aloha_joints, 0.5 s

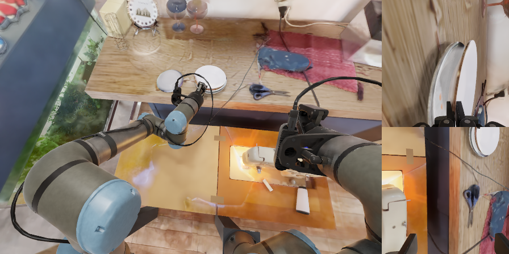R joints -63 -54 -114 -72 74 -67, 405 -332 435, 58 -1 -82, 82 0 58, 87. L joints -110 -126 -102 23 90 -91, 700 -92 201, 86 -29 -42, 40 -13 91, 4. Camera 235 -103 843, 36 8 -93, 10 -99 -5
[-1.924, -2.198, -1.787, 0.393, 1.570, -1.587, 0.05, -1.105, -0.939, -1.984, -1.254, 1.290, -1.173, 1.00]

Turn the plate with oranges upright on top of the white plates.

[-1.927, -2.085, -1.914, 0.414, 1.574, -1.585, 0.25, -1.105, -0.939, -1.984, -1.254, 1.290, -1.173, 1.00]
